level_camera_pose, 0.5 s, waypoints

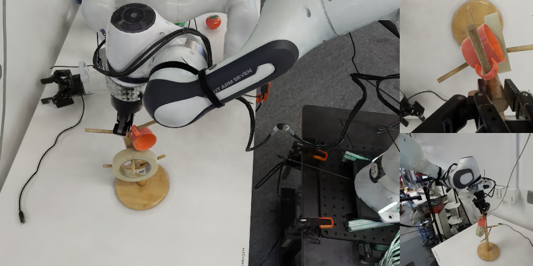R -172 739 476, -20 98 3, -16 -1 -99, 27. Camera 1066, 0 85 53, 100 0 0
R457685369480598503484499401027

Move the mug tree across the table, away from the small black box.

R456684369480598503484500401000
